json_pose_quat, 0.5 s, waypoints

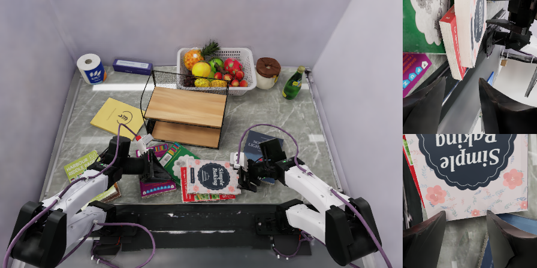R 156 -159 55, 8 73 -68, 100 -9 1, 56. L 149 108 109, 16 -87 -47, -10 -48 87, 47. Camera -185 2 969, 51 -2 -86, -1 -100 2
{"right": {"position": [0.156, -0.159, 0.055], "rotation": [0.267, -0.674, -0.619, -0.302], "gripper": 0.056}, "left": {"position": [0.149, 0.108, 0.109], "rotation": [0.508, 0.856, -0.001, 0.097], "gripper": 0.047}}

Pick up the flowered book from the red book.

{"right": {"position": [0.172, -0.125, 0.059], "rotation": [0.250, -0.682, -0.609, -0.317], "gripper": 0.055}, "left": {"gripper": 0.046}}
